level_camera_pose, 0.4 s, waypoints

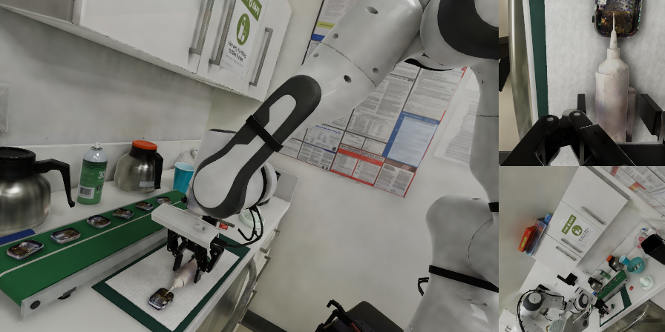R -30 409 499, 1 100 -2, -93 2 37, 56. Camera 432, 7 23 97, 96 -29 0
R493602375501600498407502537056

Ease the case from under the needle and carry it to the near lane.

R487603357501600500408501539067
